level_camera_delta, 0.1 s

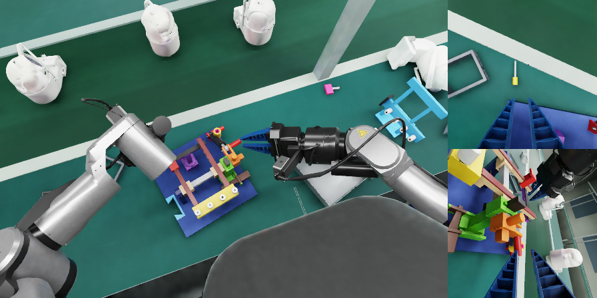R 58 744 283, -91 38 17, -28 -85 45, 19. L -216 787 283, -25 91 33, 72 -6 70, 21. Camera 878, 0 94 33, 100 0 0

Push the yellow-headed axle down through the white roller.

R500500500500500500499 L487534496497504507499
